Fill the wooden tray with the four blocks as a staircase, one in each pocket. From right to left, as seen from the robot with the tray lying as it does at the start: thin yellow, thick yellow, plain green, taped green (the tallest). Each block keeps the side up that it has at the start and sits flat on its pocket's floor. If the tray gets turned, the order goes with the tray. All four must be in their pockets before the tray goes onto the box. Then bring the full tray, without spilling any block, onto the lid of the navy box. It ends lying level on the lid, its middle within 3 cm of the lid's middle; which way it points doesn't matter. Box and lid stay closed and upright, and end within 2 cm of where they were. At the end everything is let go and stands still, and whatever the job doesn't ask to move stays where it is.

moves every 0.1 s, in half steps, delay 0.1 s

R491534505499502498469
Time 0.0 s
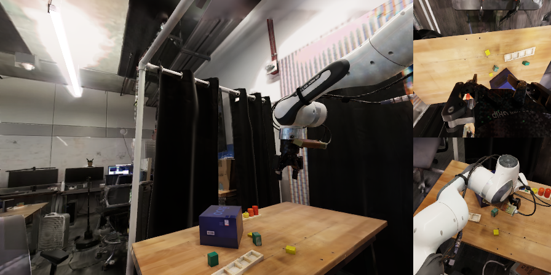C492 R582528431489599513409495460082e618451307

R482568509497504500469
R454604523495510497472
R430626534492516496481
R397638550488524494490
R375644565485530491500
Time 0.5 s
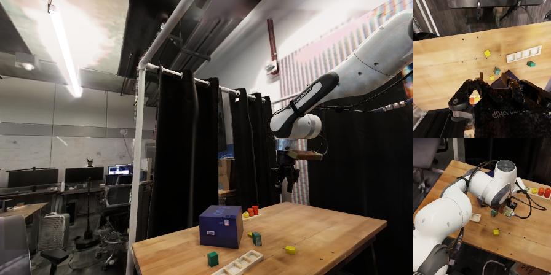C492 R575545433492599509406496465051e613451317

R369640572484532490500
R368636581484532490500
R391618578488526491500
R413602571491522492500
R445570556495516494500
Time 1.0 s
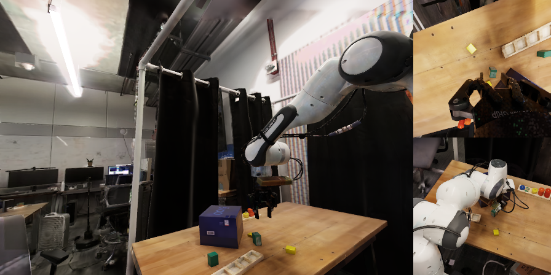C492 R553570442498600500402498482051e600454340

R466544542498510494500
R482518529502506496500
R492502522
R494494515
R497492512
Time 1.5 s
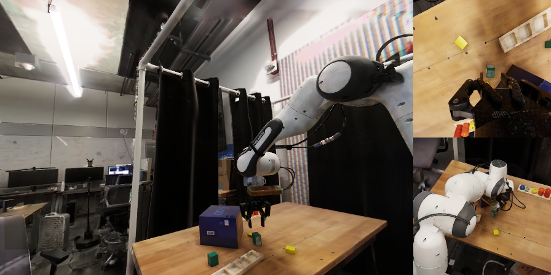C492 R549577446499600498401499486051e595458349

R496494511
R497496510
R496496508
R497498505
hold
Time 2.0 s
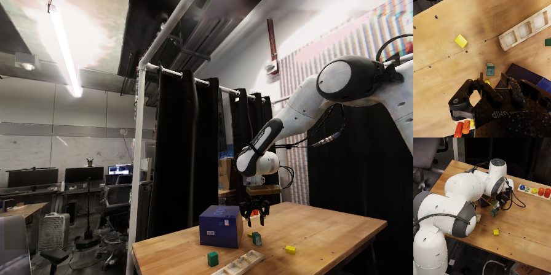C492 R549576447500600500401500486051e595458349

hold
hold
hold
hold
hold
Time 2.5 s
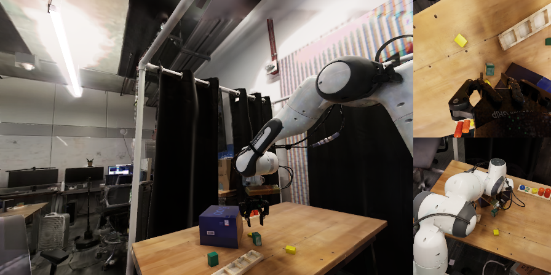C492 R549576447500600500401500486051e594459350

hold
R500520500
R499542498
R499560498
R500570497
R502558493
R502542493
R503520490
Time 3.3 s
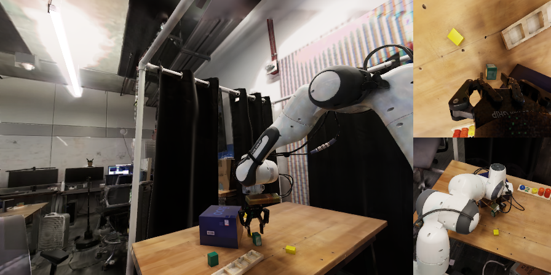C492 R548586448501600500401501486051e592461354

R503506490
R503500490
R503498490
R504498489500498500460
R504498489500498500460
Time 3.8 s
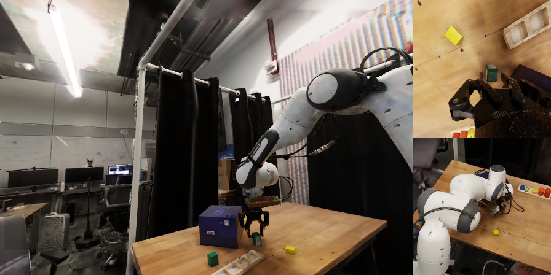C492 R548588448501600500401501486049e592462355

R505498491500498500460
R504496492500500500461
R503494495500500500470
R502494496500500500473
R502496499500500500473
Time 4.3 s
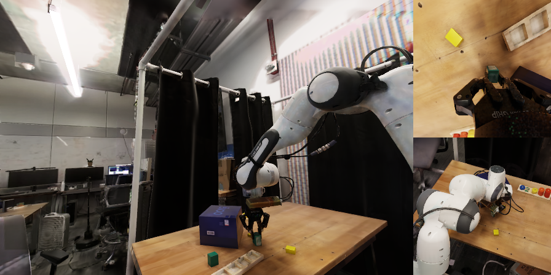C492 R548588447501600500401501486028e592462354

R500498500500500500473
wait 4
R500488500
R500472500
R488432484502510499490
R477396467502518496490
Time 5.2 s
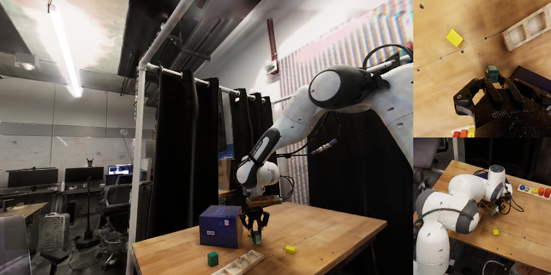C492 R548585447500600501401500487027e593460351

R450380430502538493490
R431376399505556491490
R412410368508572491490
R403446350511580489490
R434478384508560491490
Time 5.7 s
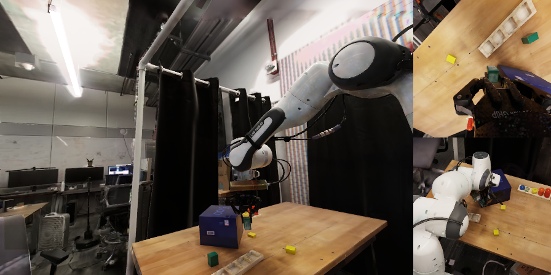C492 R533565431505600506402503521027e595455339

R434494384509564493490
R432500383512574493490
R423506375514580492490
R413512370517580492490
R429532393513564495490
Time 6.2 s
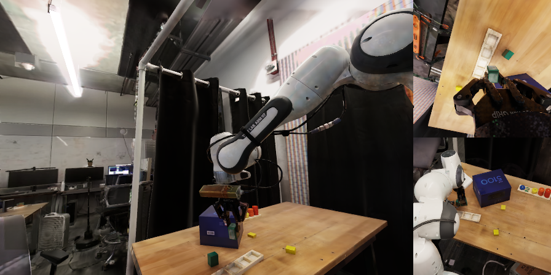C492 R516566407512599511421502562027e594453331

R448552421511552494490
R476572460505534496490
R490584487502520496490
R492574503499510498490
R492560506
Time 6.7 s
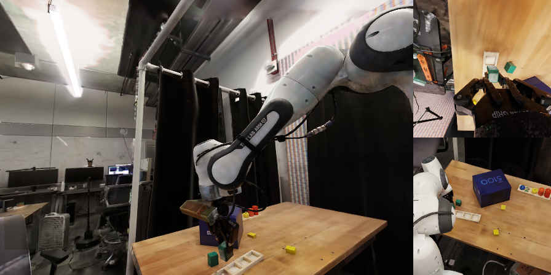C492 R511576396517598513436500577027e590454331

R491536507
R492518509
R492508509
R492504509
R493506508
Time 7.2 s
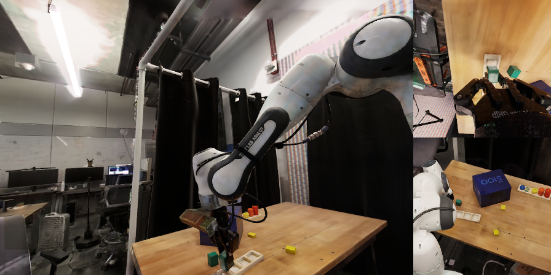C492 R510580397517598513437501577027e587455334

R492506506
R492504503
R491502502
R493500501
R497498500
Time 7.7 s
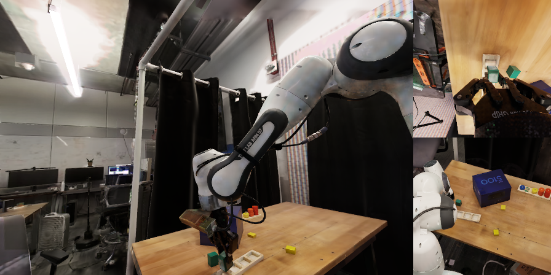C492 R510581397516598512437500578027e587456335

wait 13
R502506499
R503514500500502500490
R498520497
R494526492
R490528490
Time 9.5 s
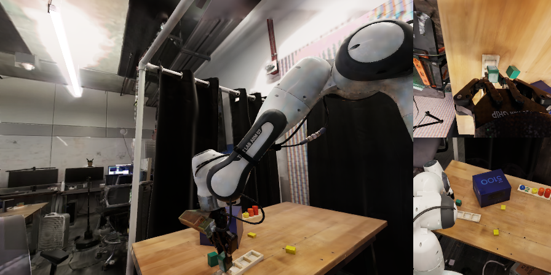C492 R510582397517598512438501578027e586456335

R486526488
R485520491
R485516497
R486512498
R487510500
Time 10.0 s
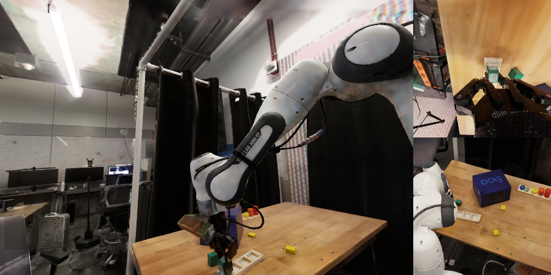C492 R509584396518598512438502578027e585457336

R486510501
R486510501
R487508500
R491508502
R494504502
R498500504
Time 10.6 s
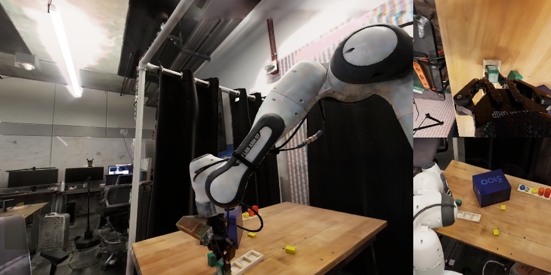C492 R508585395517598512438501578027e584457336

R501498504
R501498504
hold
hold
hold
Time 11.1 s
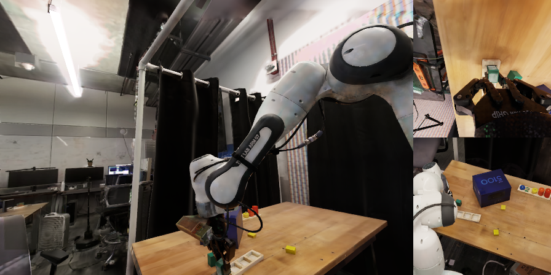C492 R508585396516598512438501578027e584457337

hold
R496500495
R492500493
R490502490
R490506490
R491510492
R492512493498500501490
R495512497493500508490
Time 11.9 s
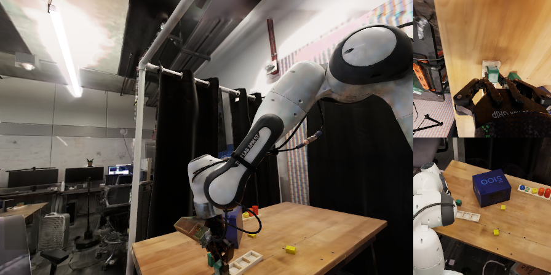C492 R506586394516598512437500578027e583457337

R496510498488502514490
R502508499483502521490
R509508498479500524490
R516506498479498522490
R519502495482498519490
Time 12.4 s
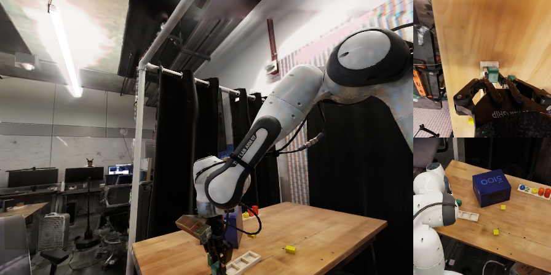C492 R504587396506600505439500579027e584457338

R518500491488496514490
R517500486492496509490
R516498485495496504490
R515498483
R515498483
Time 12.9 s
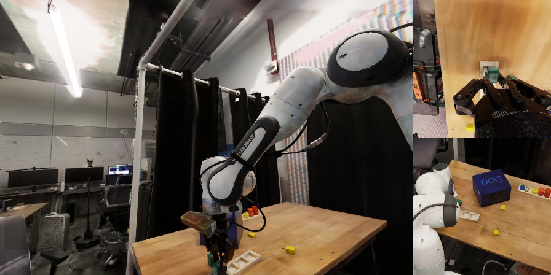C492 R505588397502600502438500579027e585457338

R515498483
R513498485
R511498489
R505498493
hold
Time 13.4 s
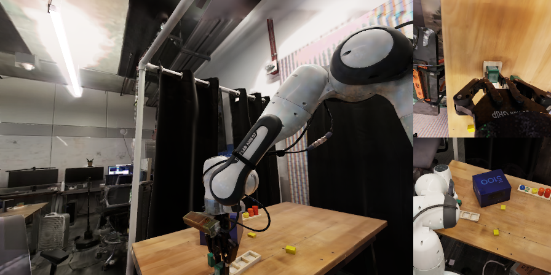C492 R507588394501600500437501578027e586456337

hold
R495498504
R495498504
R497498502
R497498502
R497498502
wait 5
R498500501500502500516
R498502501500502500516
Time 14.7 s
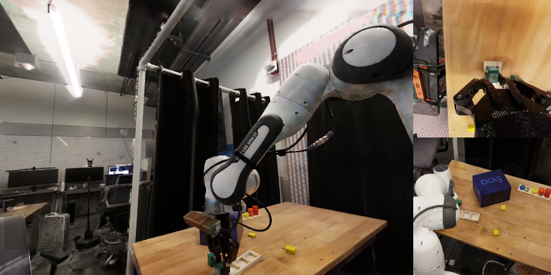C492 R507587395501600500437500578030e587456337

R500502500500502500516
R500502500500500500510
hold
hold
hold
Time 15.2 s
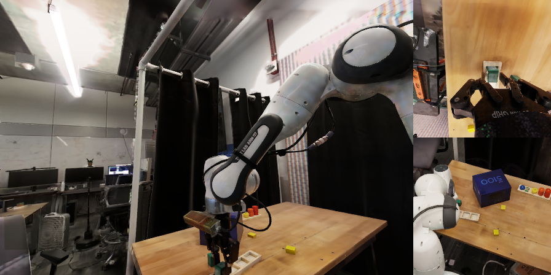C492 R506587395501600500437500578044e587456337

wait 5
R500490503500502500505
R500478503500502500505
R495450519500506500500
R490426536500510500500
R483428566499520498500
R476442590498528497500
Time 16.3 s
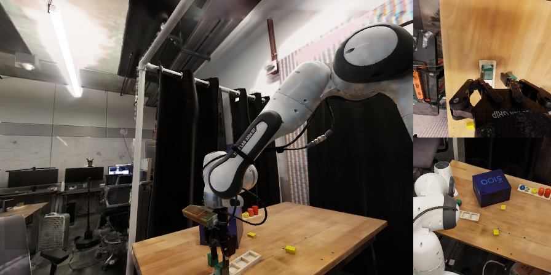C492 R504580399498600501440498580049e587456338

R474470594496530495500
R472496588496530495500
R477512561495522494500
R483518536495516494500
R491512517495510494500
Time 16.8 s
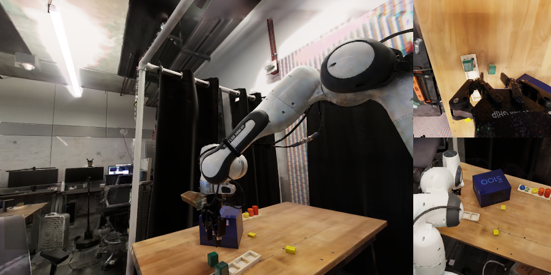C492 R500576414498600501452498588049e584459342

R496504508498506494500
R502500503498504494500
R504498502498504494500
R506498501498504494500
R504498499498504494500
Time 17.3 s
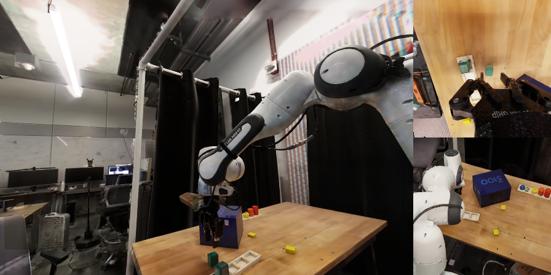C492 R499577415498600500454499589049e583460345

R503500500498504494500
hold
hold
hold
hold
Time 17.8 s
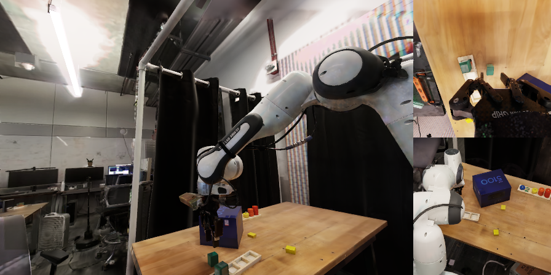C492 R499577414500600499455501589049e582460345

hold
hold
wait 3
R501518502
R500540500501498502500
R500558500
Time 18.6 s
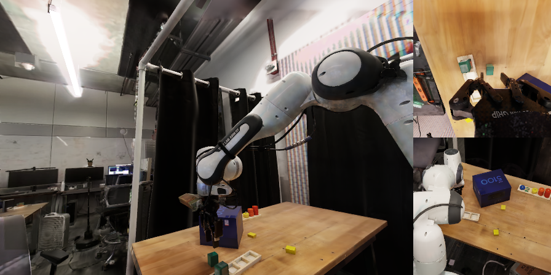C492 R500578415501600499455501589049e581461346

R497572502
R497562502
R497548502
R496526501
R497512500
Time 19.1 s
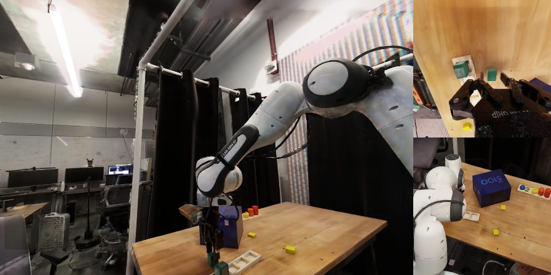C492 R500588415502600498454503589049e578464349

R497504500
hold
R498502501504500505460
R498502501504500505460
R502504499502500503460
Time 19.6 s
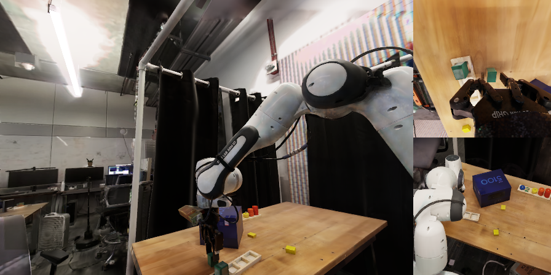C492 R499588415501600499454501589037e578464349

R503502498501500502463
R503500498501500502472
R503500498500500500475
R503500498500500500475
R503500498500500500475
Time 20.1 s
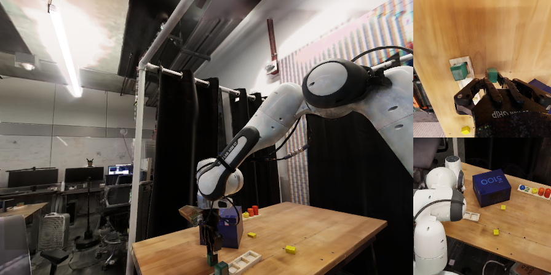C492 R499589415500600500454500589025e578464349

R503500498
R503500498
hold
hold
R502486499
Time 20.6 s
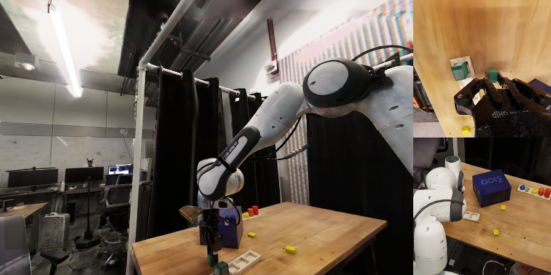C492 R499589415500600500454500589025e579463348

R502472499
R517438486500494500490
R533408474499488498490
R563406451499476498490
R585416431497466500490
R587456427494466499490
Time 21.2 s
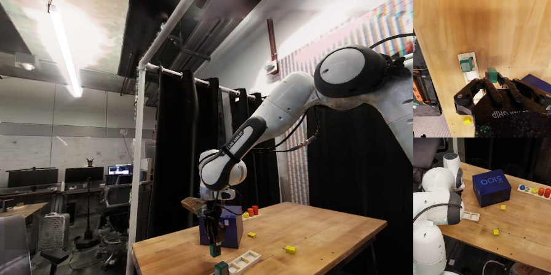C492 R504578412500600502448498585025e584459342

R583492430494470499490
R555524450493480501490
R527546469495486504490
R505544486497490505490
R495536497497492505490
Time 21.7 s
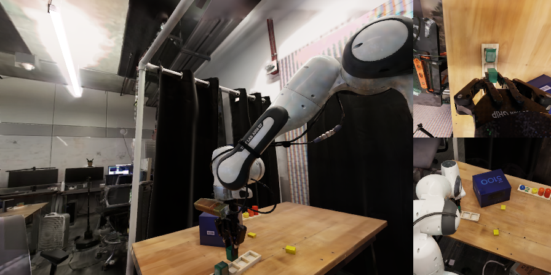C492 R516581402502600501439501579025e592454334

R488520504497494505490
R486508508497494505490
R485502510497494505490
R486500508498496504490
R485500507498496504490
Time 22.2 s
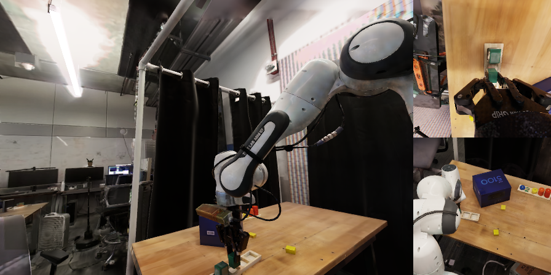C492 R517583402502600501439501579025e591454335

R485500507498496504490
R487500505497496502490
R488500504
R489500506
R491498505
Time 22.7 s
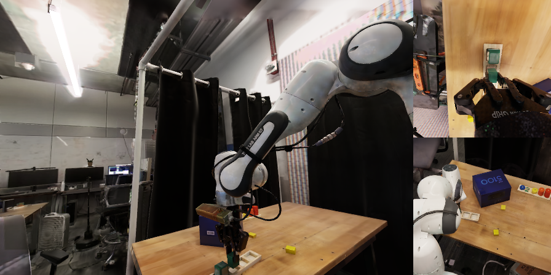C492 R516584402501600500437500578025e591455336

R494498502
hold
hold
R503498498
R505498496
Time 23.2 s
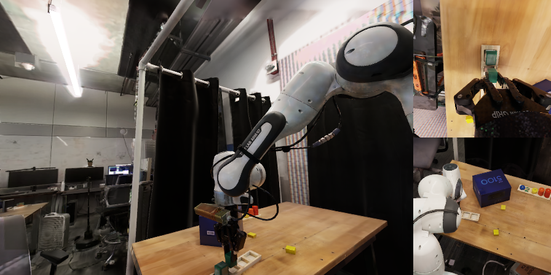C492 R514584403500600500437500578025e590455336

R505498496
R505498496
R503498498
hold
hold
hold
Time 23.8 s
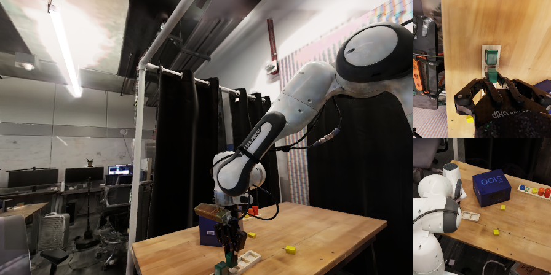C492 R515584403501600500437501578025e590455337

hold
R500498497
R500502497
R500506497
R500514497
R500520497
R500530497
R500538497
R499532498
R497524502
R495516504
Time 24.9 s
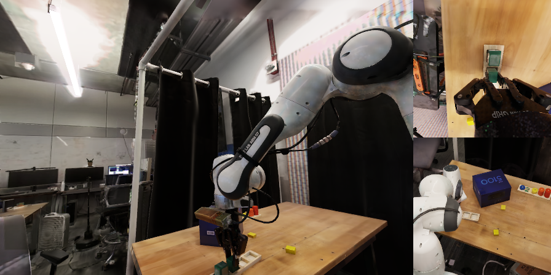C492 R515587402502600498437503578025e589456338

R494510505504500505490
R494510505504500505490
R494510505504500505490
R497510502
R500508500
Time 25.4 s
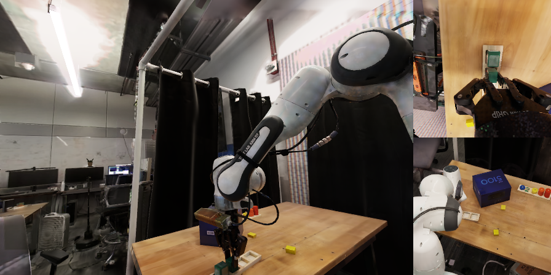C492 R515588402501600499437501578025e589456338

R503504500
hold
hold
hold
R503500500500500500516
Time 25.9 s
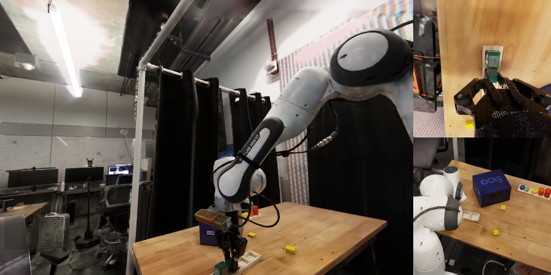C492 R514588402500600499437501578025e588456339

R503500500500500500516
R503500500500500500516
R503500500500500500510
hold
hold
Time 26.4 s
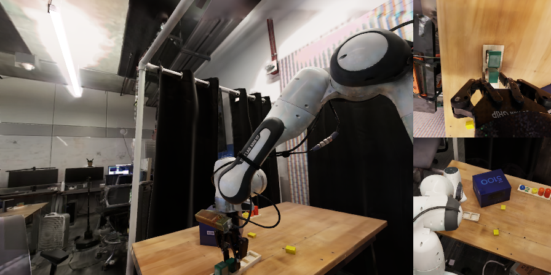C492 R515589402500600499437501578041e588456339

R500496500
R500496500
R500496500
R500496500
R500496500
hold
R500486500500500500511
R500478500500500500511
R519460505500512500509
R540448512499524498500
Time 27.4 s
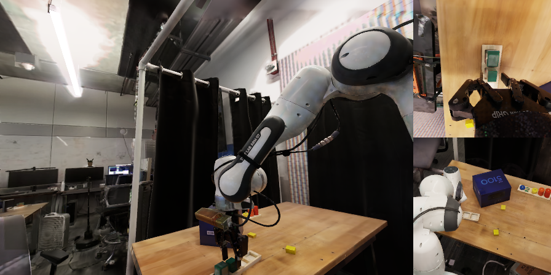C492 R514586403499600501437499578052e590455337

R583456524498548497500
R616470534498568497500
R650486542498588497500
R670494545496602498500
R678498549496610498500
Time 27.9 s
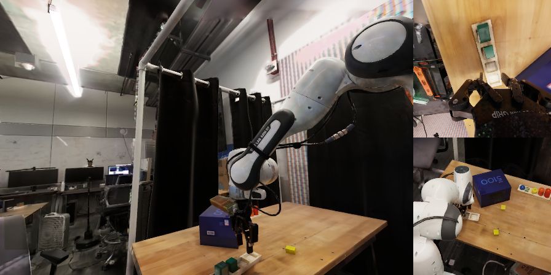C492 R535581413499600501473499596052e597453333

R678498549496614498500
R667498547497610500500
R658498546497606500500
R627502535499588498500
R599504529499574498500
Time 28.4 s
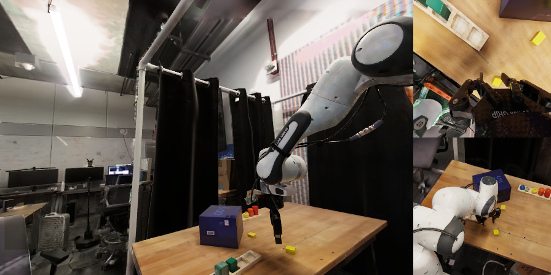C492 R568581425499600500539500592052e605452332

R557506514499550498500
R529506505499532498500
R509506498499518498500
R500504497499512498500
R499504498499508498500
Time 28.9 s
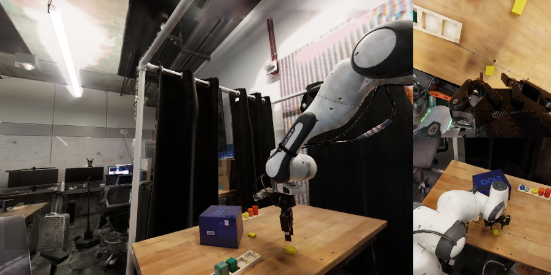C492 R576581427500600500556500583052e606452332

R499504498499506498500
R499504498499506498500
R499504498499506498500
hold
hold
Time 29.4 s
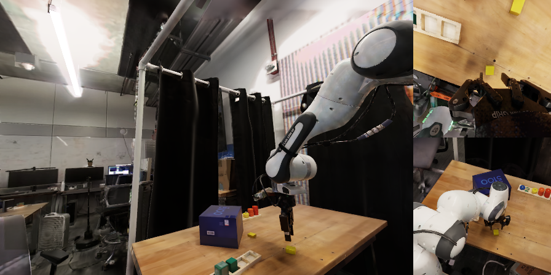C492 R576581427500600500558500582052e606452332

hold
hold
hold
hold
hold
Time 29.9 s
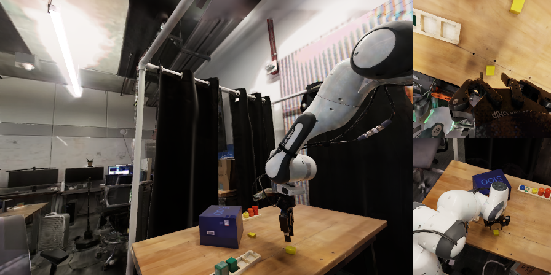C492 R575582426500600500558500581052e606452333

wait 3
R502514503
R504532505
R502548506
R502558509
R502550509
R501538507
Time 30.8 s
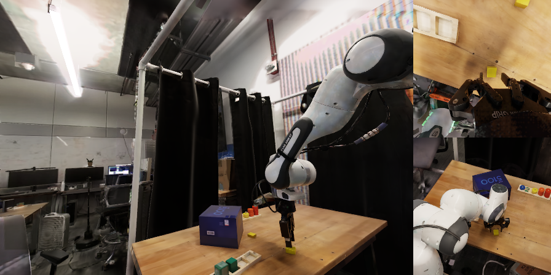C492 R576588426501600498558501581052e604453336

R501522504
R499510506
R499502506
R499500506
R499500506505500503460
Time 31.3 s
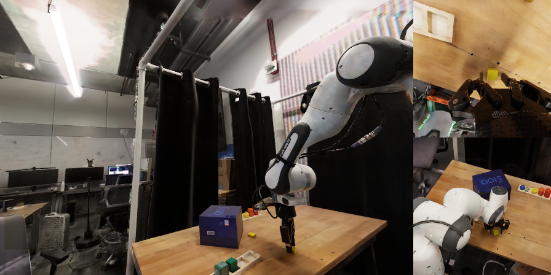C492 R576591426501600498558501581052e603454339

R499500506505500503460
R501502502504500502460
R503502498501500502460
R503500498501500502469
R503500498501500502473
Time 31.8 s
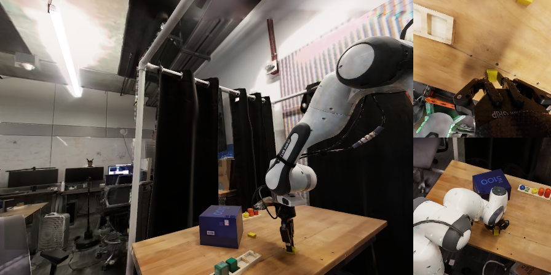C492 R575591427501600500558500581027e603454339

R502500496500500500473
R502500496498500501473
R502500496
R502500496
R502500496
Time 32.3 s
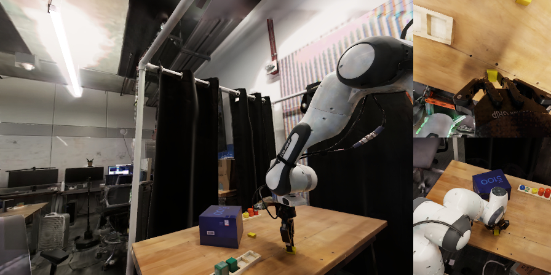C492 R575591428500600500559500581027e603453339

R502500496
R500490497
R499480496
R484458492500486500490
R469436486500476500490
R433436476499452498490
